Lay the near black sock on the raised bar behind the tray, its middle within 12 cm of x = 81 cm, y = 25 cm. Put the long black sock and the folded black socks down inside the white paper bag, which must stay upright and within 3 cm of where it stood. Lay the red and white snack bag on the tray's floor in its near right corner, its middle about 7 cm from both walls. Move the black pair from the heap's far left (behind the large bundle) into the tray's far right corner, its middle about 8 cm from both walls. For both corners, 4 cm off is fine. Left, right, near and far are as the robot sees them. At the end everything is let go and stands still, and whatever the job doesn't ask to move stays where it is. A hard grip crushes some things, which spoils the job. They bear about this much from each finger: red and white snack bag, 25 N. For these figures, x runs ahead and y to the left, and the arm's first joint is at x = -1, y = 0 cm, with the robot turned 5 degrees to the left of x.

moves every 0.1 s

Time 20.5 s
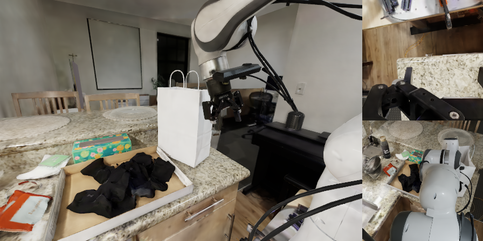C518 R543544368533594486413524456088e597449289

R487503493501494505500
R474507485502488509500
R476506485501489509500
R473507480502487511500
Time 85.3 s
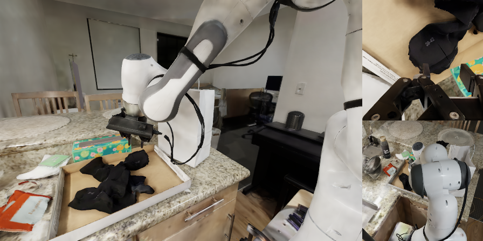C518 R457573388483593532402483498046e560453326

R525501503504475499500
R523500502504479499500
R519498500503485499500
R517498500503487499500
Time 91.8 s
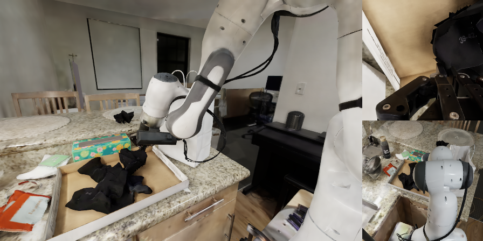C518 R461581394468589533410482460009e558455331

R500498500
hold
hold
hold
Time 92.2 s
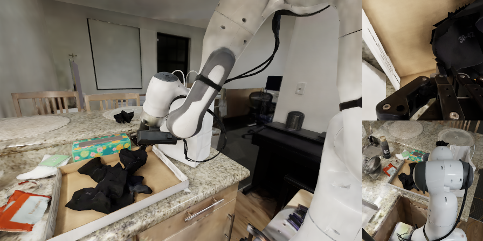C518 R461581394468589533410482460009e558455330

hold
hold
hold
hold
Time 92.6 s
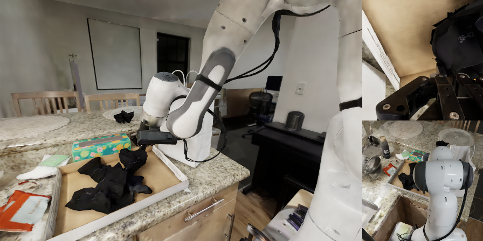C518 R461581393467589533410482459009e559455330

hold
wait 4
R500489498497502496492
R499477496495504492492
R500466493493505488492
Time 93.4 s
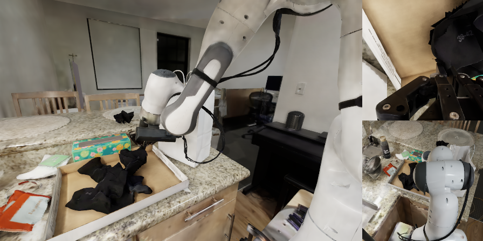C518 R461578393471591530409483462009e560454330

R498457492493506487492
R500452492492507487492
R502451494490509488492
R505449496488511490492
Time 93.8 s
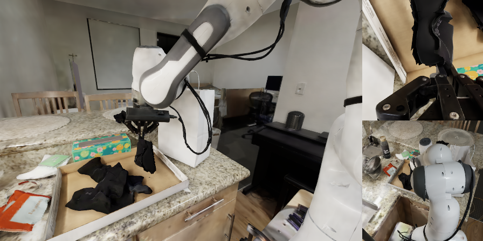C518 R461565390484596523405491471009e565451325

R507447498487513491492
R508445499486514492492
R508444499486515492492
R507444499485516492492
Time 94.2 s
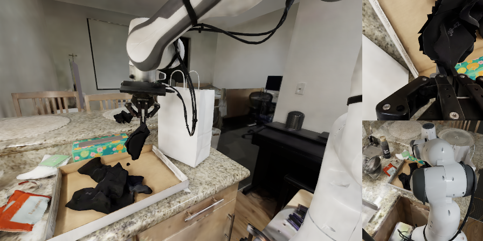C518 R464551389493599513402495483009e567450322

R507444499485516493492
R503461500490513494492
R500478502494509496492
R498493502497507497492
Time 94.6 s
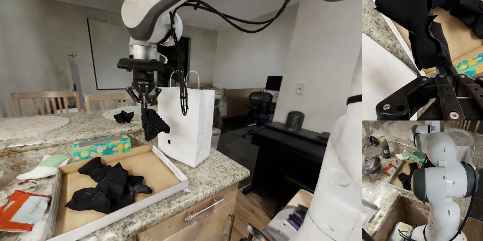C518 R466537389498600502400498493009e568450323

R497500502498506497492
R497502503498505497492
R497501503499505497492
R497500503499504498492
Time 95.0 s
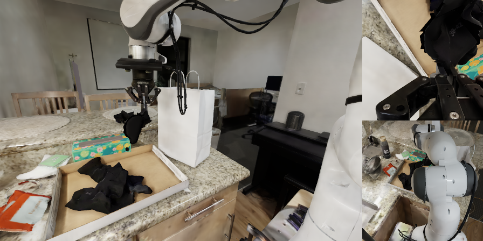C518 R466537389499600500400500496009e567450324

R498499503
R499499502
hold
hold
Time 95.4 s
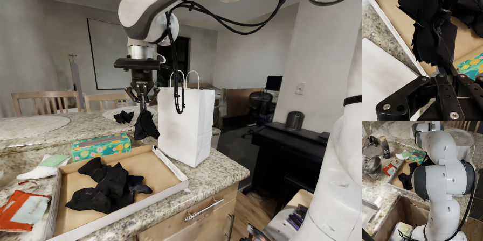C518 R465537389500600499400500498009e566451325

hold
hold
hold
hold
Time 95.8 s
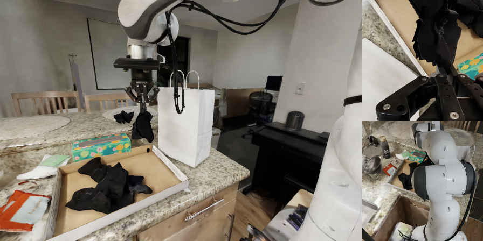C518 R465537389500600499400500498009e565451325

R502500500
R502500500
R502500500
hold
